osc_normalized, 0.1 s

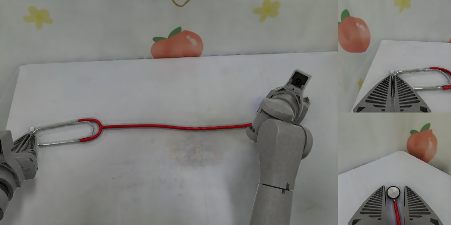R 594 -415 21, 61 -50 -62, -64 -77 0, 50. L 506 311 19, 82 2 -57, 2 -100 0, 5. Camera 31 -21 828, 55 -4 -84, -7 -100 0

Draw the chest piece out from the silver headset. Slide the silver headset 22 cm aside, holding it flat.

[0.000, 0.000, 0.000, 0.000, 0.000, 0.000, 0.14, 0.000, 0.000, 0.000, 0.000, 0.000, 0.000, 1.00]
